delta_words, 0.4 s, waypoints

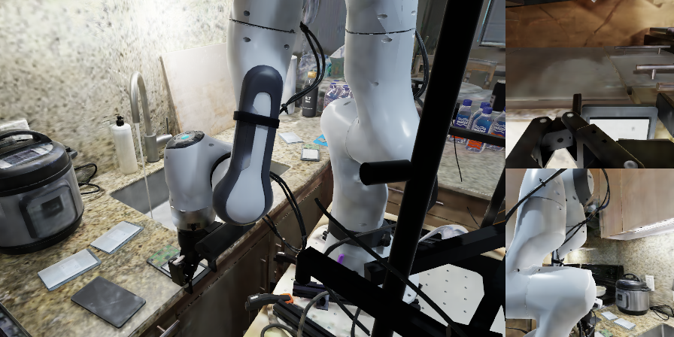R -116 571 544, 1 100 0, -59 0 -81, 74. Camera 577, 0 47 88, 100 0 0

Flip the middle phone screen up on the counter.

R right 5 near 4 cw 1 close 13
